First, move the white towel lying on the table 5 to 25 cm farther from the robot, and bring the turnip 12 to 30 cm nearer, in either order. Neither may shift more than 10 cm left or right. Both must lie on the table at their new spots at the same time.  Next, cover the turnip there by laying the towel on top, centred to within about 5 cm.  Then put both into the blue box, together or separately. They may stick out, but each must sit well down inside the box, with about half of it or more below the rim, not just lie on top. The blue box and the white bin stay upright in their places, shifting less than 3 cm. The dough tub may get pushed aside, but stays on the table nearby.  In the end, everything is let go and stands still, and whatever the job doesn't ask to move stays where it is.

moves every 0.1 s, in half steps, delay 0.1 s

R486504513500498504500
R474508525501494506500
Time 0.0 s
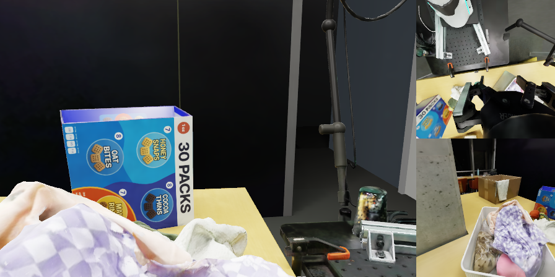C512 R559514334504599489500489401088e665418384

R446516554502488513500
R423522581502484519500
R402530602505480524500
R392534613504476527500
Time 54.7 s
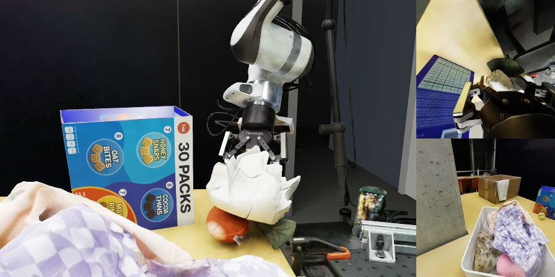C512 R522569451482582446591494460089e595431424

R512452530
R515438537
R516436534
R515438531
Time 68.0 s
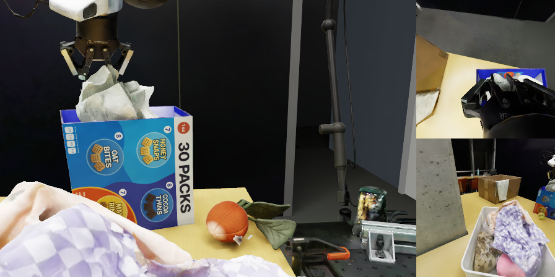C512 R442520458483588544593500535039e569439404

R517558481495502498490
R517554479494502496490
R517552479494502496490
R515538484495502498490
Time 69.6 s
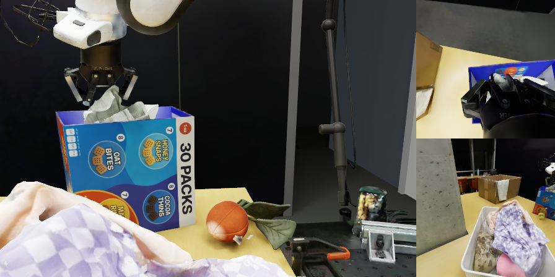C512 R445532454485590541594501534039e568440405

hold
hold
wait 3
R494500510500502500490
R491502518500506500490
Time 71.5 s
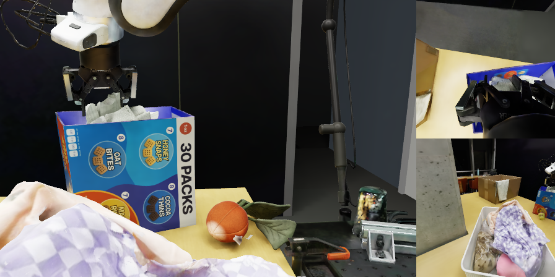C512 R444533457488590541595500530071e566444405

R497490504
R500494500
hold
R504500498
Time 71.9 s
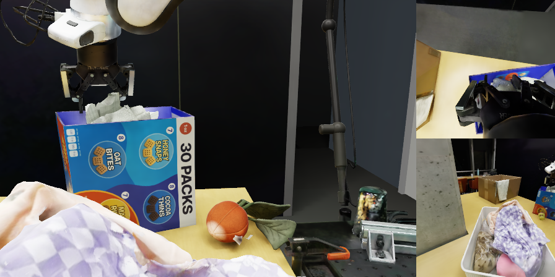C512 R442532458487590541596500529071e565445405

R504502498
R507486492
R511470486
R516448477
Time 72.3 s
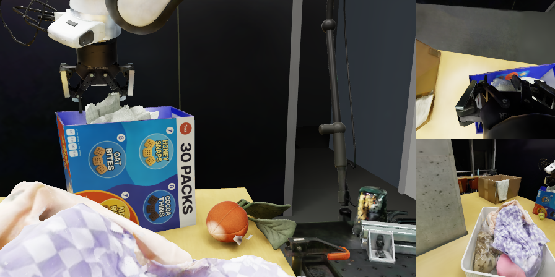C512 R442532457487590541596500529071e565444405

R521430470
R530422461492498497500
R540422454481496493500
R558430448463492487500
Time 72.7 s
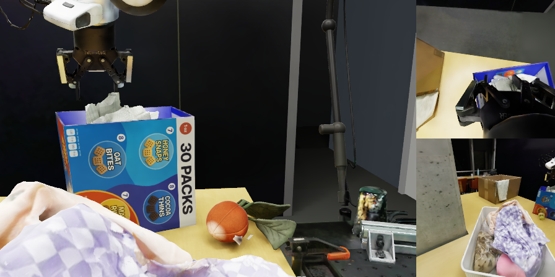C512 R443523454487590541596501529071e567441404

R568436448449488480500
R561448460449486482500
R545456470456486486500
R526474481471490494500
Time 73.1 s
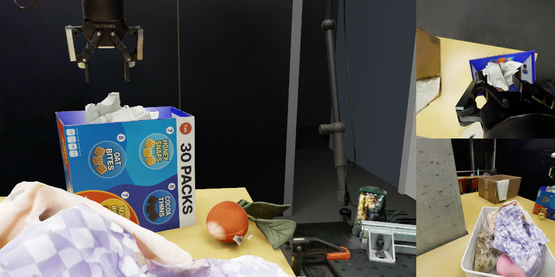C512 R451514447495598520595499531071e571437405

R511488486483492497500
R503498492491492500500
R499500494494494501500
R498500496494494501500
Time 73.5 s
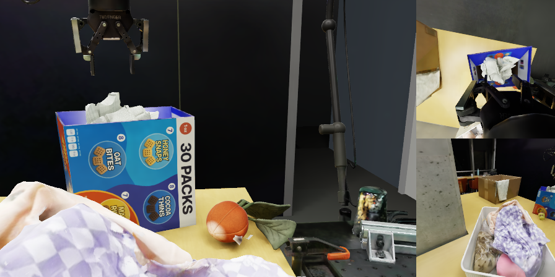C512 R454512445497599512595499532071e572437406

R500500500494494501500
R499500503496496500500
hold
hold
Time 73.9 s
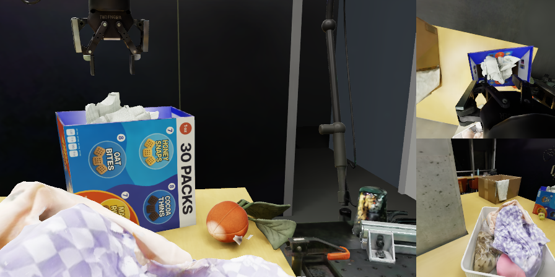C512 R454512445497599510594499534071e572437407

hold
hold
hold
hold
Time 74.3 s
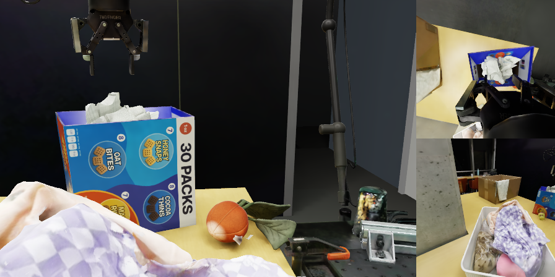C512 R453512445497600509594500535071e572438407

hold
R506514490495498498460
R512526479489494496460
R516542468484492494460
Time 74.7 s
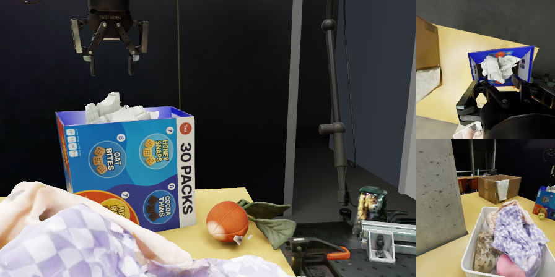C512 R454513444497600508594500535063e572438407

R522554463481490493460
R525554464481490493460
R526552466483490492462
R522534476488494494472
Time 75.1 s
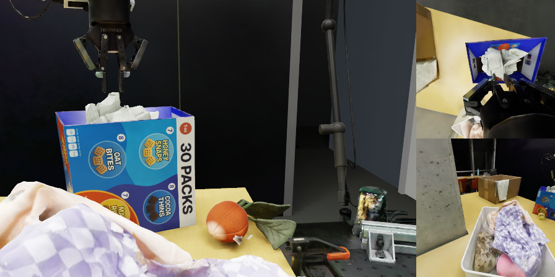C512 R455519439500600498592501539023e571440409

R517518485494496496482
R514508493499498498493
R514502496
R514516498
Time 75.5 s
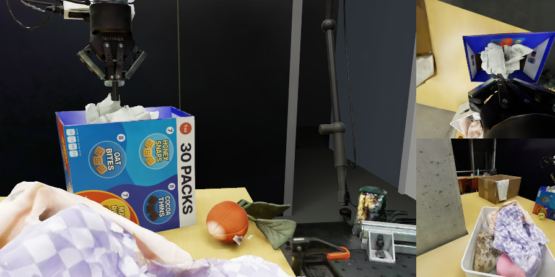C512 R456522437502600494591501541000e571441410

R515530499
R516542501
R512550503
R510554506
R508556507
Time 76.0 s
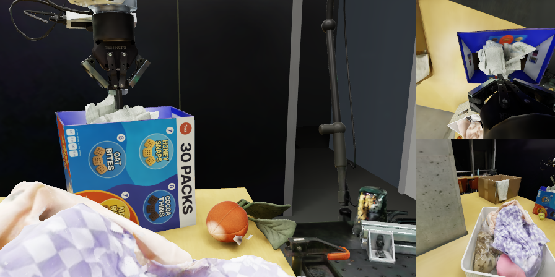C512 R458527436503600494591500541000e571441410

R509556509
R510560513
R513562518
R516564524
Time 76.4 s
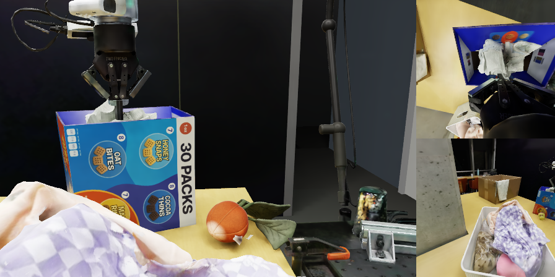C512 R458532436503600493591500542000e571441411

R515564528
R515564528
R515560528
R513556527505500502500
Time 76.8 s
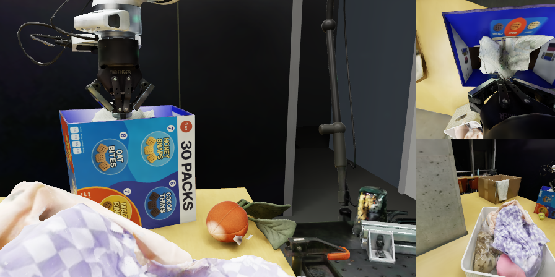C512 R459538437503600492591501541000e571442412

R511542524507498501500
R512536521507498501500
R511530519507498501500
R511530519507498501500
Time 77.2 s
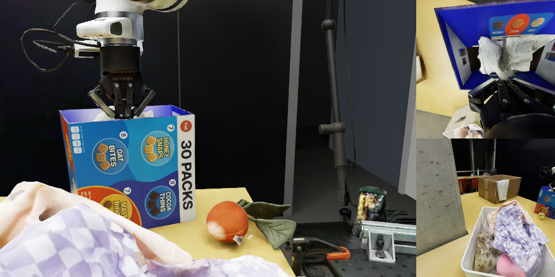C512 R459541438502600492591501541000e571443413

R511530519507498501500
R511530519506498499500
R511530519506498499500
R511530519506498499500
R513530518506498499500
R513530518506498499500
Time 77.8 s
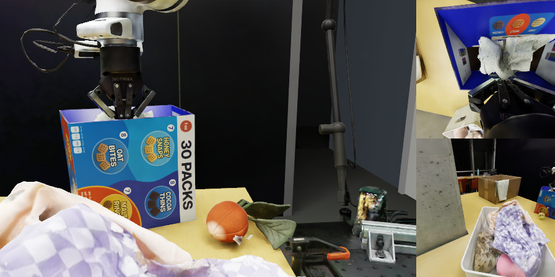C512 R459541438502600492591502541000e571443413

R513528518506500499500
R513528518506500499500
R513528518506500499500
R513528518506500499500
R513528518506500499500
R513528518506500499500
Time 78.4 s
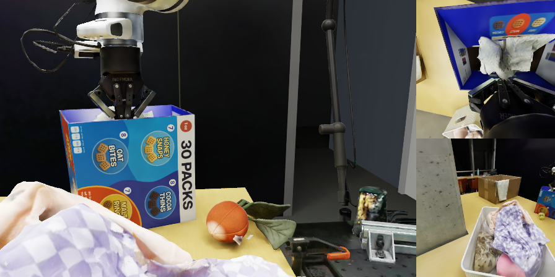C512 R459541438502600492591502541000e571443413

R513528518506500499500
R513528518506500499500
R513528518506500499500
R513528518506500499500
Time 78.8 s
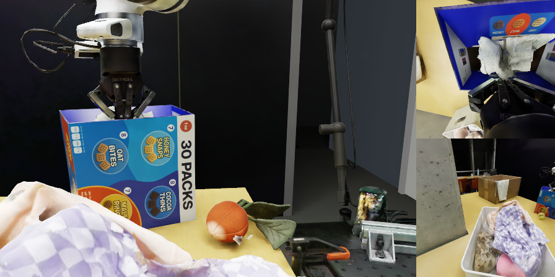C512 R459541438502600492591502541000e571443413

R513528518506500499500
R513526518506500499500
R513526518506500499500
R513526518506500499500
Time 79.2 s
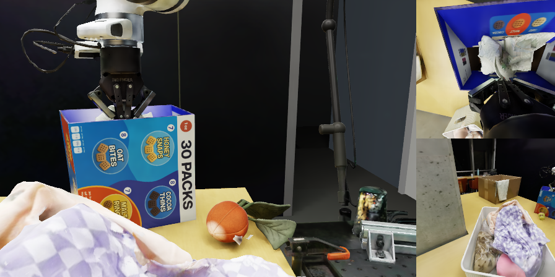C512 R459541438502600492591502541000e571443413

R513526518506500499500
R513526518506500499500
R515526517506500499500
R515526517506498499500
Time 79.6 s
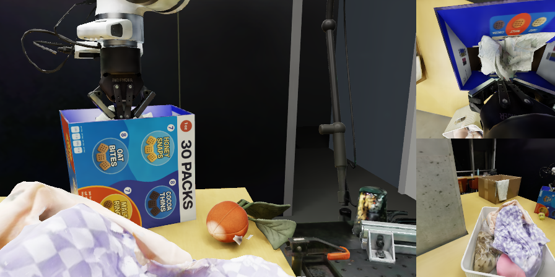C512 R459541438501600492591502541000e571443413

R515526517506498499500
R515524517506498499500
R515524517506500499500
R515524517505500497500
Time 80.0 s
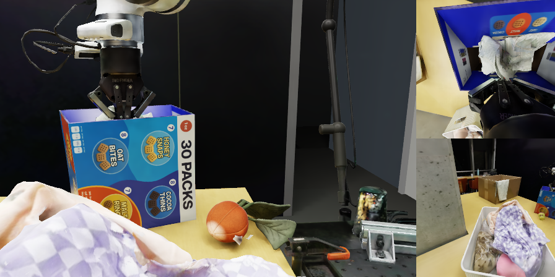C512 R459541438501600492591502541000e571443413

R515524517505500497500
R515524517505500497500
R515524517505500497500
R514524516505498497500
R514524516505498497500
R514524516505498497500
R513522514505498497500
R513522514505498497500
R513522514505498497500
R513522514505500497500
R513522514505500497500
R513520514505500497500
R513520514505500497500
R512520512505500497500
R512520512505498497500
R512520512505498497500
R512520512505498497500
R512518512505498497500
R512518512505498497500
R512518512
R511518510
R511518510
R511518510
R511518510
R511518510
R511516510
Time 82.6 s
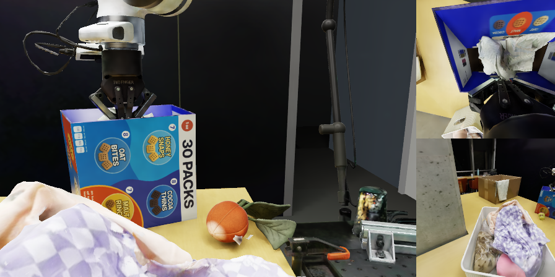C512 R460543439501600493591502541000e571443413

R511516510
R511516510
R511516510
R511516510
R511516510
R511514508
R511514508
R511514508
R511514508
R511514508
R508498503
R504480498
R499458494
R497436493
R496408497
R495384503
R493370508
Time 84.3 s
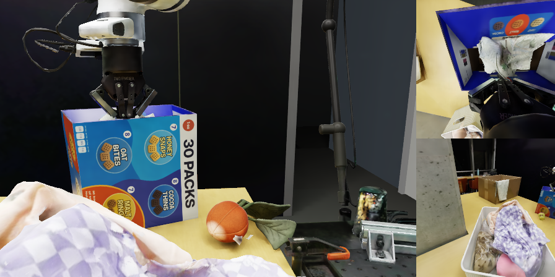C512 R460539439502600493591501542000e571442413

R493366508
R492384502
R491400495
R490430489
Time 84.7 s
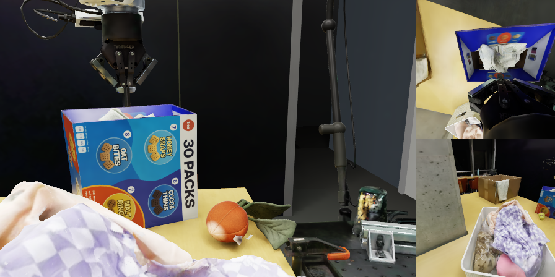C512 R460525443502600496591499542000e573439411

R491452485
R491464482
R491470480
R491470480
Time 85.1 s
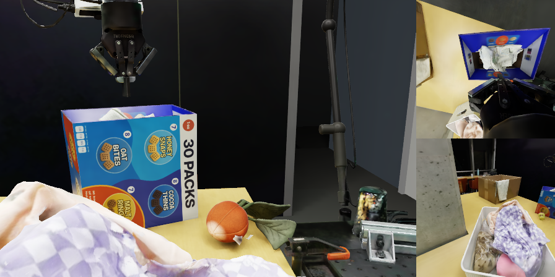C512 R460521444503600496591499542000e573439411

R491470480
R490472483
R492480488
R497490495
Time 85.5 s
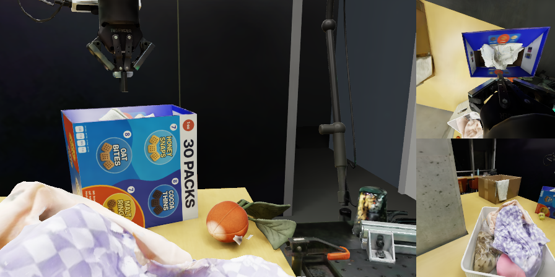C512 R459518442502600495591500542000e572439410

hold
hold
R503504501
R501504502
R501504502
R501504502
R501504502
R501504502
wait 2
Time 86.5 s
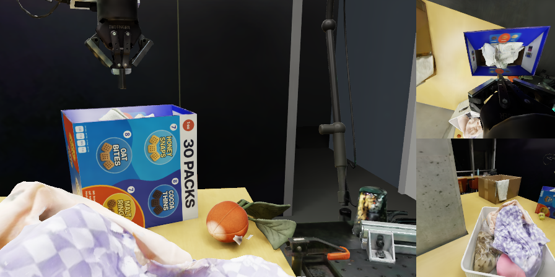C512 R459517441502600495591500542000e572439410

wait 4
R487506500
R473512499
R455520499
R438524500
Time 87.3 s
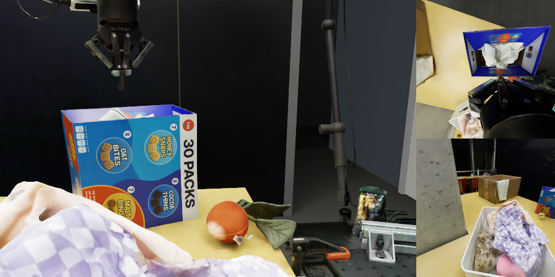C512 R458518441502600494591500542000e571440410

R436526501
R438524505504498498500
R454516511
R468508513508500498500
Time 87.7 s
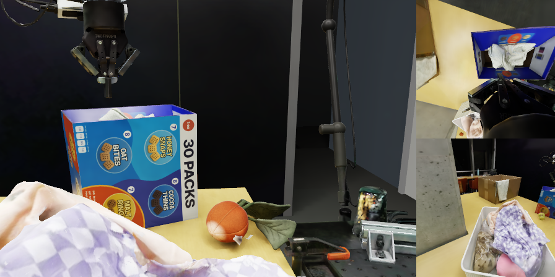C512 R451522439502600492591502542000e566448411

R481502516508500498500
R490496516508500498500
R493494514508500498500
R495496513508498498500
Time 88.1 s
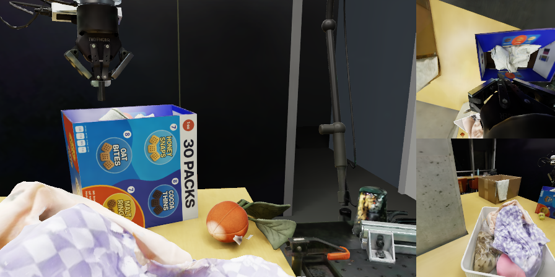C512 R449523440502600492591502542000e563452410

R495498509508498498500
R495502504
R496502502
hold
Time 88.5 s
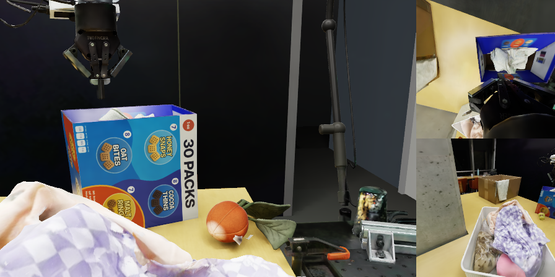C512 R448522441502600495590500543000e562453410

hold
hold
hold
hold
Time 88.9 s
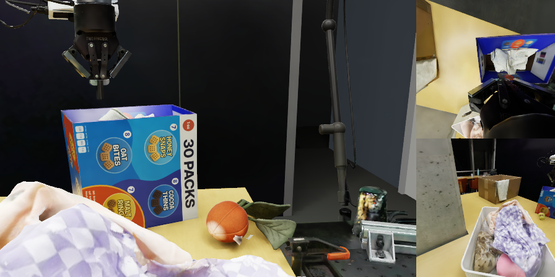C512 R448522441502600496590500543000e561454410

hold
R508502503499514498500
R514504507498528496500
R523508511497550495500
R531510514497566495500
R539510512497578493500
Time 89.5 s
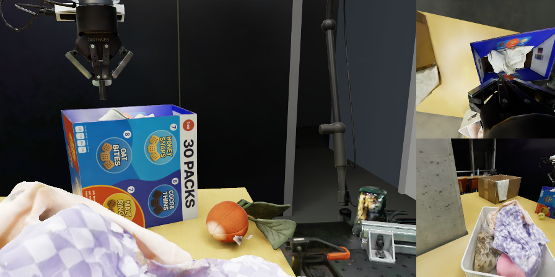C512 R449523443503600496596498528000e562454410

R545512510496584491500
R547508511497588493500
R549506510497588493500
R551504509495588494500
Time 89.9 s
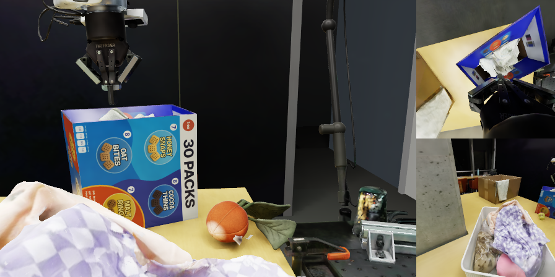C512 R453525447506600495599493486000e563453411

R551506509496590495500
R549506510496590495500
R552508511497590495500
R551508509497590495500
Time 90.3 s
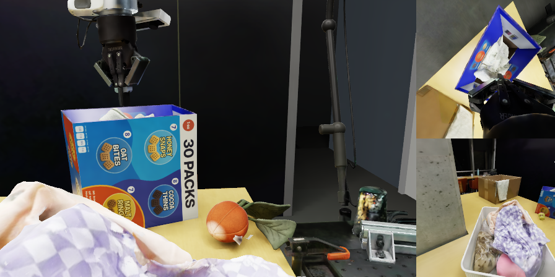C512 R459527450508599492583489445000e565449411

R551508509497588495500
R545506505496574497500
R538504502496558497500
R529502495496538500500
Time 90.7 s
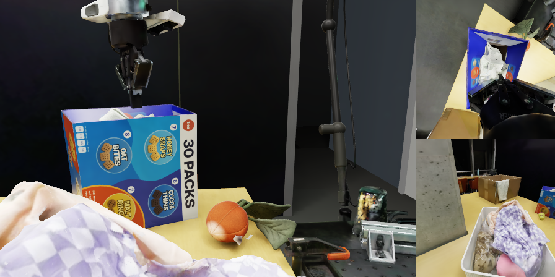C512 R463528453508599490553487416000e567446411

R521500492495522503500
R515498491495512504500
R513498490495506504500
R513498490495504504500
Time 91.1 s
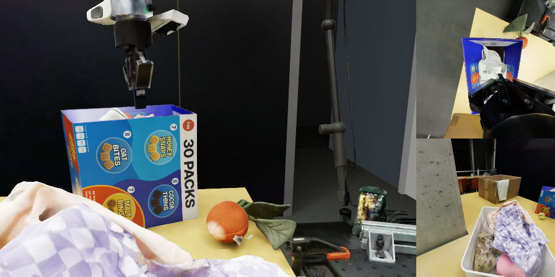C512 R465529453508599489544486411000e568445411

R513498490495504504500
R515500491
R520508491
R517516490
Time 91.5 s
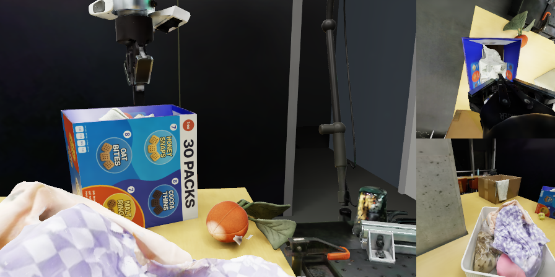C512 R465526453505599488542487410000e569443411

R512520492
R506518493
R499510498
hold
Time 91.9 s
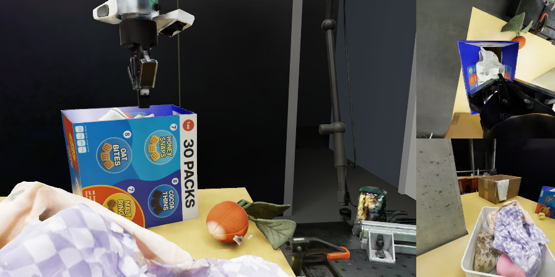C512 R467528452506599487542485410000e571441411

R495496503
R495496503
R495496503
R495496503
R495496503
R495498503
R496500502
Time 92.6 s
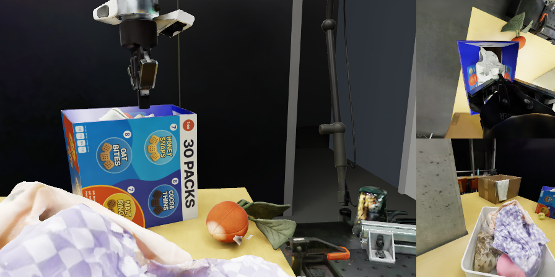C512 R467528452506599487542485410000e570441411

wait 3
R497518499
R496534500
R494552501
R490564502
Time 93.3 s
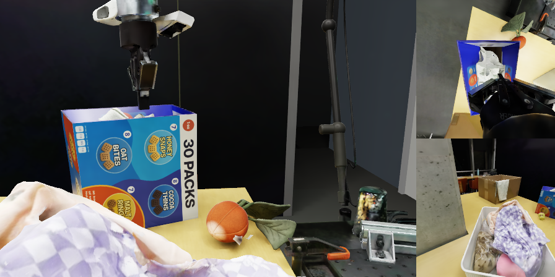C512 R467530452506599486542485410000e570442411

R492562502
R494556501
R496554497
R500554496
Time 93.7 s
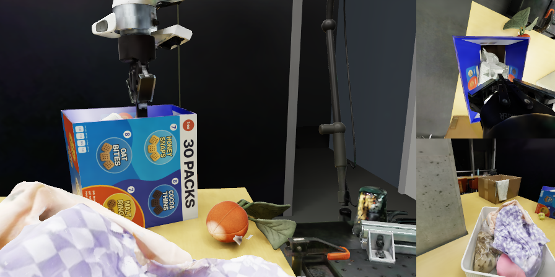C512 R466536452506599486542485411000e569445412

R503548496
R503546496
R504536500
R504526500
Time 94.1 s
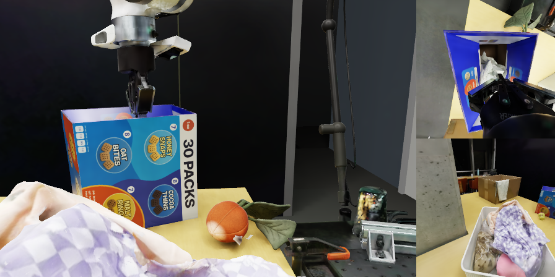C512 R466542451507599485542484411000e568446412

R505514502
R505508502
R505506502
R507506501
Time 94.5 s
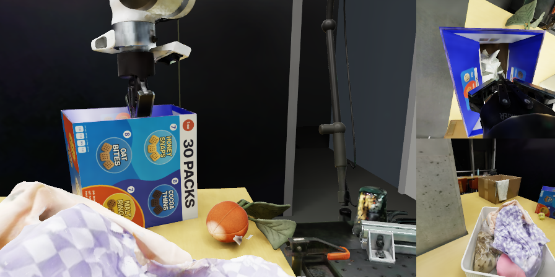C512 R465544452506599485542484411000e567447413

R509502500
R507498501
R506494499
R504492500
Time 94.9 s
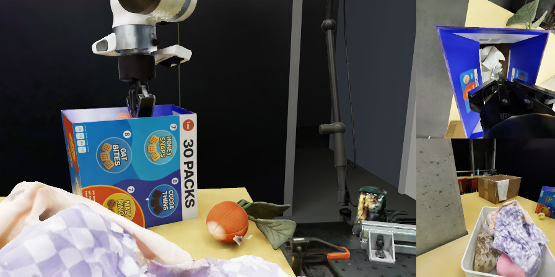C512 R466545452506599486542485411000e567447412

R504494500
R503498501
hold
hold
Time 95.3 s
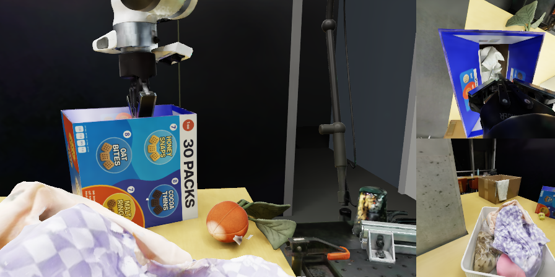C512 R466544451506599486542485411000e568446412

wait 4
R497480504
R495458504
R492416511
R492380515
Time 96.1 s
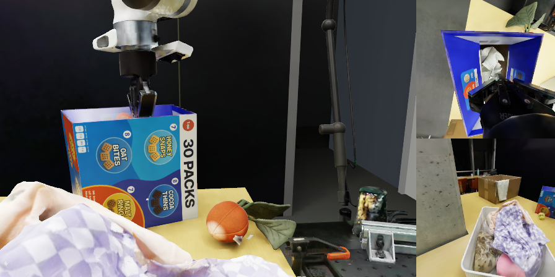C512 R466542452506599487543486411000e568445412

R513362514498498501540
R533358513499498503540
R574396503498492510540
R582438495495492509540
